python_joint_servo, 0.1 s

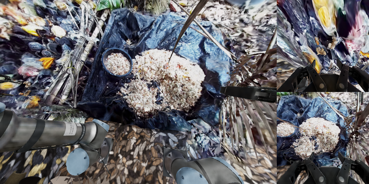R joints -72 -52 -111 -77 82 17, 370 -340 534, 50 1 -87, -2 -100 -3, 88. L joints -14 -104 -79 -88 78 -4, 323 805 395, 19 -7 -98, 97 -17 20, 79. Camera 228 -40 803, 36 11 -93, 13 -99 -7
right.servo_j([-1.264, -0.915, -1.942, -1.351, 1.436, 0.291])
right.gripper.move(0.088)
left.servo_j([-0.241, -1.816, -1.385, -1.540, 1.368, -0.071])
left.gripper.move(0.079)

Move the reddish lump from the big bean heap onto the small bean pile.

left.servo_j([-0.322, -1.744, -1.376, -1.609, 1.445, -0.009])
left.gripper.move(0.080)
